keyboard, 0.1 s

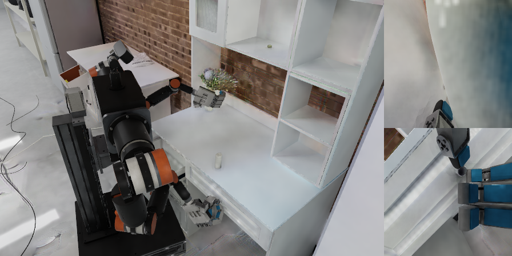R 136 1114 966, 59 3 80, -7 -99 9, 0, tips -98 -81 122, -93 -102 130, -50 -87 90, -26 -102 85. L 128 951 1764, 22 13 97, 97 -17 -20, 66, tips -102 57 140, -114 139 143, -85 153 141, -55 164 136. Camera 1019, 0 56 83, 100 0 0

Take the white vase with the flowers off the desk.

R> a1 f1 s1 index 1 1 -1 ring 0 1 -1 L> x28 index 1 -2 -1 middle 1 -1 -1
